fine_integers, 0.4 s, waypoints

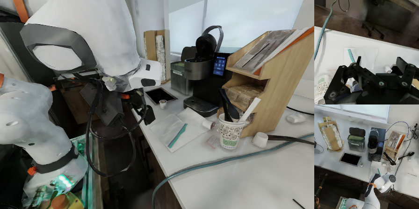R 319 -103 181, 19 35 -92, -30 91 29, 88. Camera 239 -461 423, 34 80 -49, 90 -43 -8
31940,-10276,18050,-3872,28375,4841,8826

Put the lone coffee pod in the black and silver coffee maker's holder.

42318,3473,13905,-2889,27322,2432,8826
